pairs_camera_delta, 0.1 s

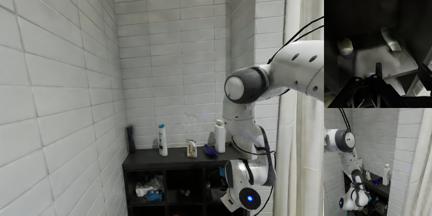R 407 471 761, 27 42 87, 95 1 -30, 58. Camera 740, -7 -99 -13

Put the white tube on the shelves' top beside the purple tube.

position x=+23 y=+42 z=+13 rotation rx=+1.5 ry=+2.8 rz=-1.7 grip=-1
